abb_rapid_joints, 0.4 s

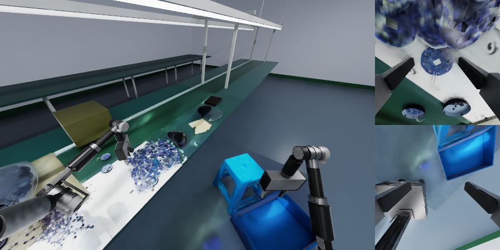R joints 119 -75 -85 -105 15 136 -2, 452 -412 55, -2 -1 -100, 0 -100 1, 82. L joints -132 -79 121 -67 -28 100 55, 711 405 13, 0 1 -100, -98 -21 0, 67. Torso joints 492. Base. Camera 138 -1 700, 82 0 -58, 0 -100 0
T_ROB_R: MoveAbsJ [119.3,-74.6,-84.9,-104.7,14.8,136.2,-1.8], vmax, fine, tool0;
T_ROB_R: g_MoveTo 81.7;
T_ROB_L: MoveAbsJ [-132.3,-79.3,120.8,-66.7,-27.7,100.4,54.8], vmax, fine, tool0;
T_ROB_L: g_MoveTo 67.4;
Set_torso [492.0];
Set_base [0.0,0.0,0.0];

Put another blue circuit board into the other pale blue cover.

T_ROB_L: MoveAbsJ [-132.2,-79.4,120.7,-66.6,-27.6,100.2,55.0], vmax, fine, tool0;
T_ROB_L: g_MoveTo 59.4;
